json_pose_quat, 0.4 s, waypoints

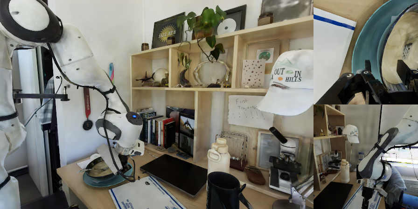R 405 117 85, 1 53 -85, -21 83 52, 46. Camera 88 -553 497, 65 75 -12, 76 -66 0
{"arm": {"position": [0.405, 0.117, 0.085], "rotation": [0.035, -0.098, 0.956, 0.276], "gripper": 0.046}}

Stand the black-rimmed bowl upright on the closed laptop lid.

{"arm": {"position": [0.405, 0.135, 0.053], "rotation": [0.037, -0.099, 0.957, 0.270]}}
